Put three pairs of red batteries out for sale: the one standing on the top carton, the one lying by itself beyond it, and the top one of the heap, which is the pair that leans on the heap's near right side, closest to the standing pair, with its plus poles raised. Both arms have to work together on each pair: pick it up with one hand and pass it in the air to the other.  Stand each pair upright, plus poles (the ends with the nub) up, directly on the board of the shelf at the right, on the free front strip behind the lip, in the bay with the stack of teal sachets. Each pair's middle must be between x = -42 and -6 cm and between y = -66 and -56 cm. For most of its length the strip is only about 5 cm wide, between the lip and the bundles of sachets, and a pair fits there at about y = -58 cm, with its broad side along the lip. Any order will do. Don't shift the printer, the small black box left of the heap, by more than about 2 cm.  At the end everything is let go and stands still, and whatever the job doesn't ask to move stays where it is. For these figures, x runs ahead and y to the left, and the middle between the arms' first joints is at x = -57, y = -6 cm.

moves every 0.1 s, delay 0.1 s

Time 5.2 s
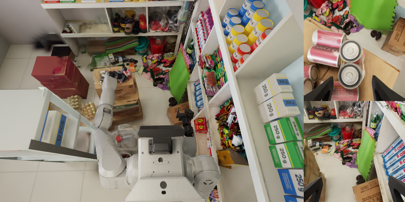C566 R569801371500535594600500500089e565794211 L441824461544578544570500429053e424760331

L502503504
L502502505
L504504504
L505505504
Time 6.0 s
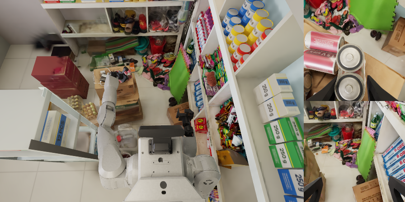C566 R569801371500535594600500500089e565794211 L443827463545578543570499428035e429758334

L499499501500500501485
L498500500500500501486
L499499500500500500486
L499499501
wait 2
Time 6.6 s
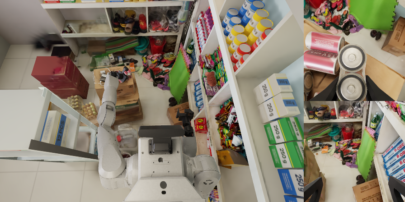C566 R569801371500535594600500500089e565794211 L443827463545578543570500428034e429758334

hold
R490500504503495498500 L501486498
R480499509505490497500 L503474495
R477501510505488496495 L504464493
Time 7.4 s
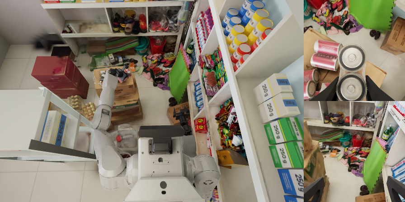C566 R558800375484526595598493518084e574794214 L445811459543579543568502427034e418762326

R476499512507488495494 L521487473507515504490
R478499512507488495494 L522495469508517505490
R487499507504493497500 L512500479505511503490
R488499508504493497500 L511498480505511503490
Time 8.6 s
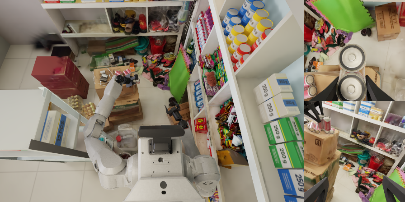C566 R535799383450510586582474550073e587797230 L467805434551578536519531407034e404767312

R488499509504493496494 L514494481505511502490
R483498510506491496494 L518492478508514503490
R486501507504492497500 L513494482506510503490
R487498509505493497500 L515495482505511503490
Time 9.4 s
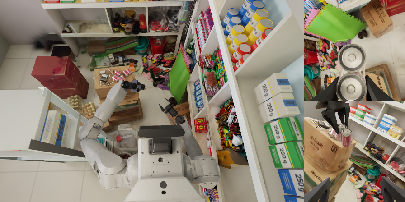C566 R522798388434504575568462562065e592798244 L480803419555578529486543411034e398766308

R487501507504492497500 L514494483505510503490
R490497510504494497500 L515494484504510502490e499502497
R489497508505494497500 L514492485506511502490
R486501507504492497500 L516493482506511502490
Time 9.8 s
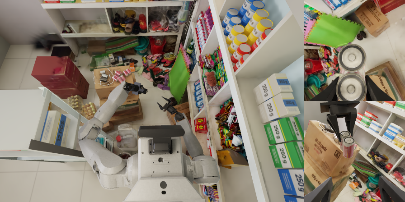C566 R516799390426503567559455567062e593798251 L485801413554580527469549418034e397766307

R492498506503496498500 L511496488503506500490
R495498506502497498494 L507498491502505501490
R494500504502496498494 L505497492503505501490
R494501504502496499500 L507495491503506501490
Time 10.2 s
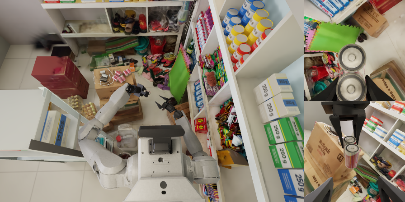C566 R512799392422503562554452569056e593799256 L490801408555580525461551423034e397766306

R495499504502497499500 L507494493502505501490
R495499503502498499500 L506495495502504501490
R495500502502497498500 L505494496503504500490
R495501503502497498500 L506494495503504500490
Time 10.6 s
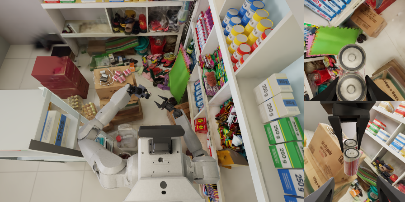C566 R510798392420502560551450570056e593798258 L493800405555580523456552426034e396766306

R496500504502498499500 L505495495502504501490
R498499503 L504496497501503500490
L502495500
L501496501
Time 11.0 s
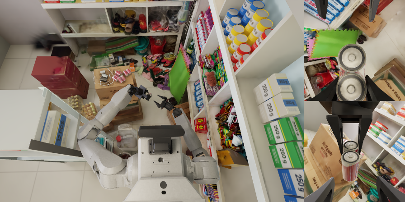C566 R509798394419501558549448570056e593798260 L494800403555581522453552429034e396766306

L500496502
L501496502
L500496501
L500497501
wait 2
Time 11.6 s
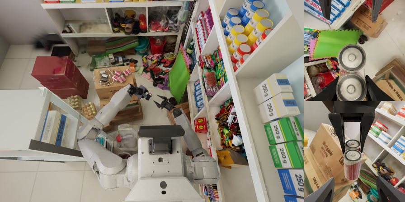C566 R509798393419502558549448570056e593798261 L494799404555580523453553429034e396765306

hold
R489500504498500500500
R481499508496500500500
R480496509496500501500
R484494509
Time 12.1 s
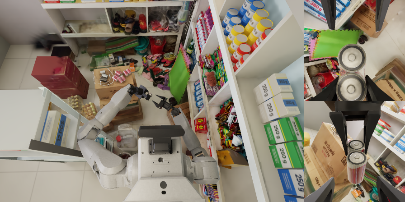C566 R503798395418504557548450572056e591799263 L494799404555580523453553429034e396765306

R488498508
R491501508
R493499506
R493499505
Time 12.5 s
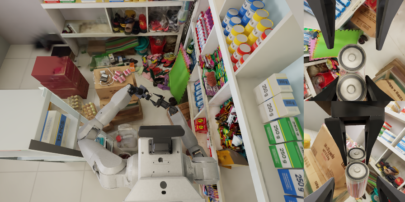C566 R500798397418504557548451572056e587799266 L494799404555580523453553429034e396765306

R494499505
R494500505
R493499505
R494500505
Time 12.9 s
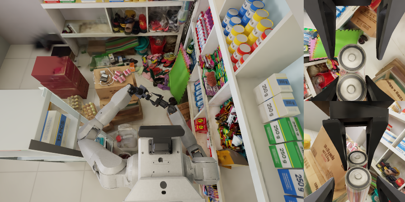C566 R497798399418504557548451573056e585800267 L494799404555580523453553429034e396765306

R497499503499501500463
R500499502499501500463
R500499501500500500476
R500500499500500500486
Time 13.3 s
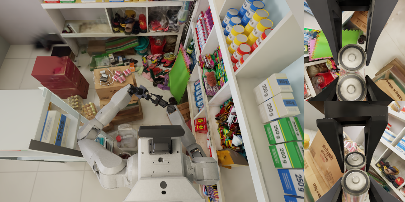C566 R497798400419504558549451572033e584800268 L494799403555580523453553429034e396765306

R500500499500500500486
R500501499499500500486
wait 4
L500500500500500500527
L500500500500500500527
L500501499500500501520
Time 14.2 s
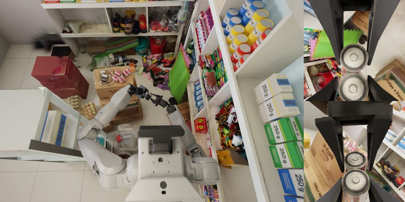C566 R497800400418507557547452574033e584800268 L494798404556579524454554430057e396765307

R501496502 L499503498
R500496501 L500503497
R500497501 L500502499
R500498501 L500502499
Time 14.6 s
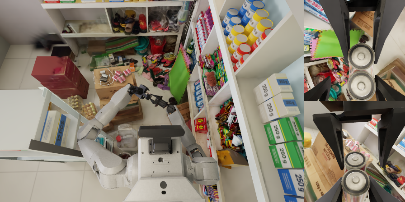C566 R497800399418506557548452573033e585800268 L494798404556580524453554430059e396765306

R500498501
hold
R510498495 L491489497500499499500
R520498488500502501490 L481477495500498499500
R517499489 L482481497
R523507490498506501490 L482495505501491498500
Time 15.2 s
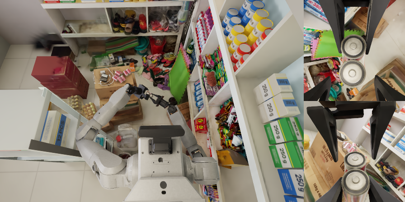C566 R502797398420504560551451571033e586800264 L489792403555579525454554430059e393764304

R527508490497510503490 L487504507501486494500
R534502490497514505490 L487511506500483492500
R535506488496515505490 L486515505499483493500
R531507486495514505490 L485515508500482493505
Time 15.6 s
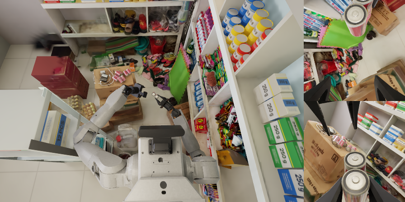C566 R515797396431502573565456563033e588800254 L484793408555574539476559423059e390766299

R531505487496514505490 L487512509501482492505
R532504488496514505490 L487512508501482492505
R533503490496514505490 L489514507500482492500
R532503489496514505490 L490514507500482492500
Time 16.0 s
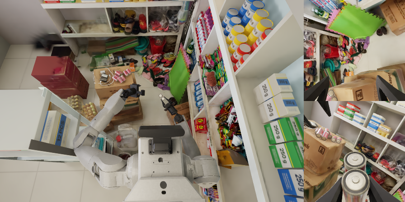C566 R529798393447502585579464550033e586799241 L477796413549567556503563422065e391770292

R532504488496514505490 L492512508500482491500
R532504488497515505490 L492513508500482491500
R532504489497515505490 L491513508500482491500
R532504489496514505490 L491514507500483491505
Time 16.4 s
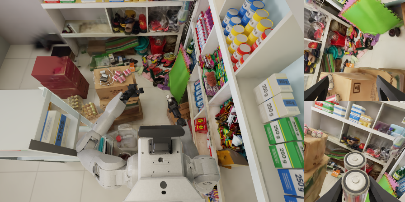C566 R543799390467503594590471533033e581799232 L472798418541559569530563428065e396777286

R532503489496514505490 L490515508500482491505
R533503490497514505490 L490515508500482492505e529524483
R532503490497514505490 L492515508500482491500
R532504489496514505490 L493515508501482491500
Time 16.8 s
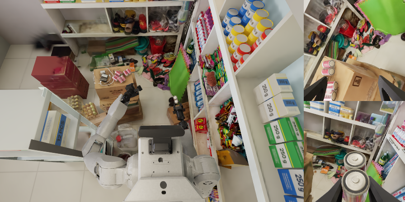C566 R557799388486505599597478515033e575798225 L466801423528553580554560441071e405785281

R533502489496515505490 L493516507500482491500
R532502490497514505490 L491515508500482491500
R531502490497514505490 L491513509500482491500
R532503490497514505490 L492514509500482491505
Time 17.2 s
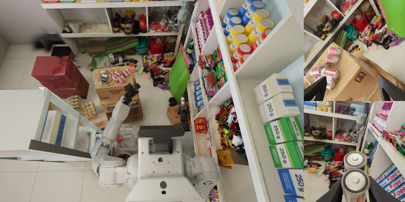C566 R572800384507509599599485495033e567797221 L460804427511549586573555459071e419792278

R532503490497515505490 L493514509501482491505
R532503491497514505490 L493514509501482490505
R532502491497514505490e496500500 L493515509500482490500
R533501491497514505490e502500501 L493514509500482490500
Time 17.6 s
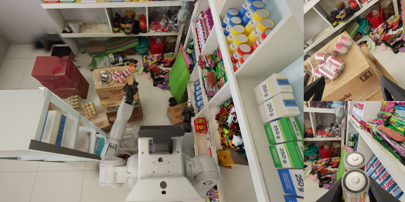C566 R586801381528515595596492473033e560797221 L455808432494546589587546482077e435797278

R533500492497513504490 L493513509500482491500
R534499492497514504490 L494512510501482491500
R532499493498515504490e496503509 L494513511501482490500
R530499494498514505490e502503509 L494511512501482490505
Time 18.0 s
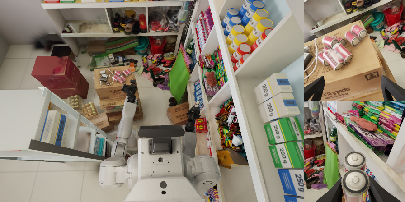C566 R601801377547521586588496453033e559798223 L448814435476547585593537507077e453798281

R532499494497512504490 L495508513502482490505
R537498492497514503490 L495507513502483491505
R532498493498514504490 L496508512502484491500
R515500498499508503490e511503508 L500505509501490494500
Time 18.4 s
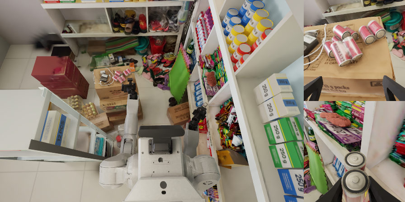C566 R615801374562527574577498436033e558799227 L443817439460548578591526531083e466796287

R511500500499506503490e519502505 L500504507501492495500e504495513
R516500499498505501490 L498504506501491495500e497496512
R523500494498507500490 L491505506501491496500
R514499499499505501490 L490503506501493498500
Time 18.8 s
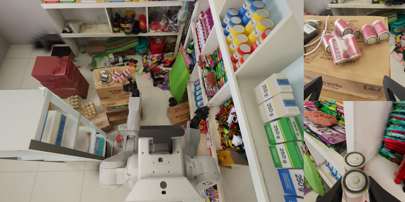C566 R622801373567530567571500429033e560800230 L443819442455550574589519542083e471794292

R506501500499503501490e509501504 L494502504500495498500
R502501501e512500500 L500503504500495497500e496497509
R502500501 L500503505501493496500e495496510
R504500499 L497503506501493497500
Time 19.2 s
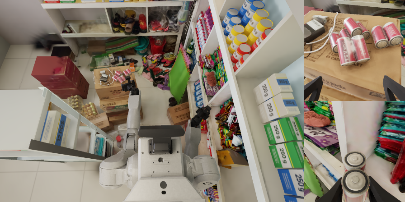C566 R622801373568532566569502428033e561800232 L443820443452552571586514549083e471792296

L488502505501492498500
L492503505501492497500
L500503504500496498500e499496508
L506502503e496499503
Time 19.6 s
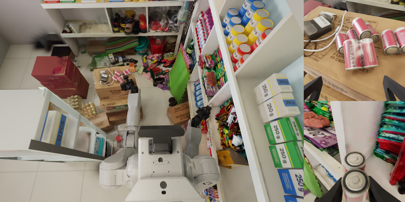C566 R622802373568532566569501428033e561800232 L438821444445552565580513558083e471790299

L502500501
L494501499
L494502498
L497502499
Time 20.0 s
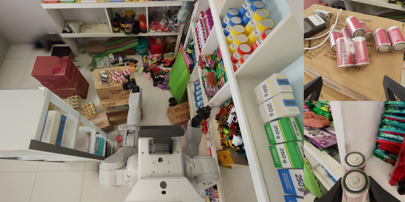C566 R623802373568532566569501428033e562800231 L440820445446552566581512557083e471790300

L498501499
hold
hold
hold
hold
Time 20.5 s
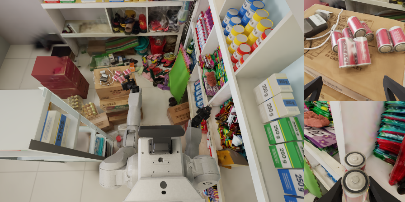C566 R623802373568532566569501428033e561801234 L439821445446552566581512557083e470789301

hold
R513500502500508500490 L497505505501497500500
R527500504500516500490 L494510509501495501500
R531498508501519500490 L495513512500495501500
R523497512502515501490 L496509515501495501500
R517499509502512501490 L497508515501495500500
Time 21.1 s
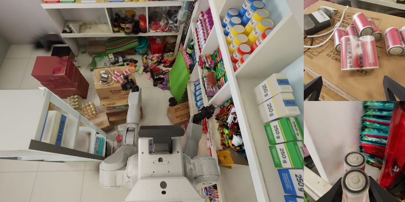C566 R634802374581531549552499415033e557802243 L435826448440551562576513563083e470787306

R514501506501510501490e481500530 L497508514501496500500
R509505503500506501490e482499521 L498507512501497500500e496488518
R502508504500504502490 L498507511500498500500
R497514504 L497506510500499500500
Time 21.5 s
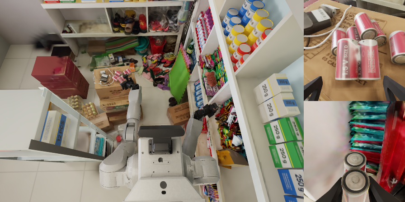C566 R639804375586532540543500410033e553802252 L434830452437550559573513567083e470782313

R498517502 L493504509
R498518501 L493503508
R499518500 L495503507
R499514500 L497502505
